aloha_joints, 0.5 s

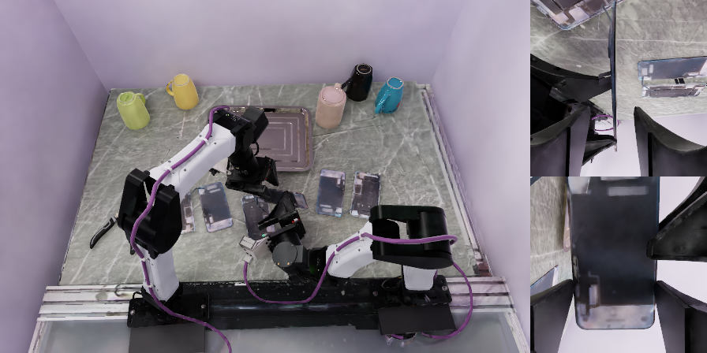R joints 81 104 33 48 64 -81, 220 -11 120, 96 24 -17, 11 24 96, 77. L joints -36 106 91 -73 14 -104, 252 31 146, -10 -24 -97, 92 -38 0, 43. Camera -187 61 965, 51 -2 -86, -7 -100 -2
[-0.624, 1.850, 1.589, -1.268, 0.246, -1.811, 0.50, 1.408, 1.823, 0.579, 0.845, 1.121, -1.422, 0.90]

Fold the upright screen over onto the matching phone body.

[-0.622, 1.850, 1.589, -1.262, 0.248, -1.816, 0.00, 1.411, 1.823, 0.579, 0.845, 1.123, -1.425, 0.48]
